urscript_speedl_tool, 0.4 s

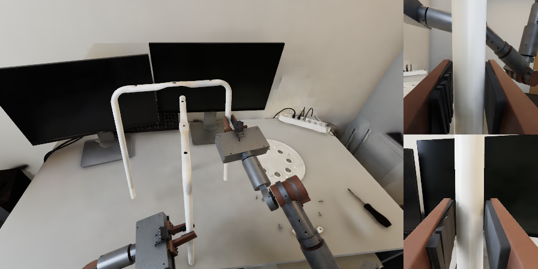R 101 402 524, -28 -17 94, 96 -2 28, 19. L -23 535 212, 93 -27 25, 24 -7 -97, 19. Base. Head 0 42. Camera 761, 1 67 75, 100 -1 0

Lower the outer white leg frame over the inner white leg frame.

speedl(in_tool([0.026, 0.001, -0.199, -0.03, 0.33, -0.07]), a=5) # right
rq_move(255) # right
speedl(in_tool([0.000, 0.000, 0.000, 0.00, 0.00, 0.00]), a=5) # left
rq_move(255) # left
set_base([0.000, 0.000, 0.000])
set_head([0.00, 0.00])
